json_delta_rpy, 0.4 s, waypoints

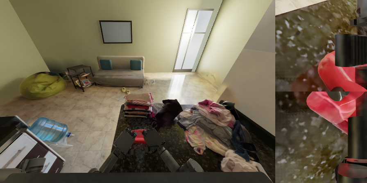R 391 -93 54, 28 -10 -96, -96 -5 -27, 0, tips -60 -82 122, -61 -97 121, -32 -87 82, -6 -90 64. L 393 63 54, 29 9 -95, 95 -16 27, 0, tips -58 97 112, -56 112 111, -22 98 91, -11 105 33. Base. Camera 50 1 723, 83 -1 -56, 0 -100 0

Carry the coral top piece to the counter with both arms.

{"right": {"position": {"x": -2.9, "y": 0.2, "z": -14.4}, "rotation": {"roll": 0.2, "pitch": -0.4, "yaw": 0.4}, "grip": 0.10, "thumb": {"thumb_x": -0.1, "thumb_y": 0.3, "thumb_z": 0.5}, "index": {"index_x": 0.0, "index_y": 0.0, "index_z": 0.1}, "middle": {"middle_x": -1.4, "middle_y": -13.6, "middle_z": 25.5}, "ring": {"ring_x": 0.0, "ring_y": -0.1, "ring_z": 0.4}}, "left": {"position": {"x": -4.4, "y": 0.7, "z": -17.2}, "rotation": {"roll": -0.2, "pitch": 0.1, "yaw": 0.5}, "grip": 0.10, "thumb": {"thumb_x": -0.2, "thumb_y": -0.3, "thumb_z": 0.7}, "index": {"index_x": 0.0, "index_y": -0.1, "index_z": -0.1}, "middle": {"middle_x": -4.9, "middle_y": 22.4, "middle_z": 21.2}, "ring": {"ring_x": 0.1, "ring_y": 0.0, "ring_z": 0.4}}, "base": {"forward": -0.1, "left": -0.1, "turn_left": 0.0}}
